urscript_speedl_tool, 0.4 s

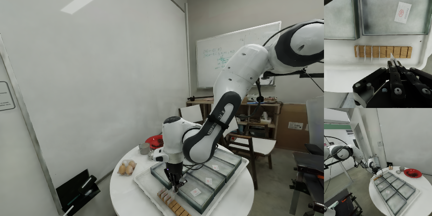R 17 511 489, -3 100 0, 65 2 -76, 2. Camera 628, -2 24 97, 100 9 0

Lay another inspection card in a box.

speedl(in_tool([0.071, 0.000, -0.004, -0.13, 0.06, -0.17]), a=5)
rq_move(255)
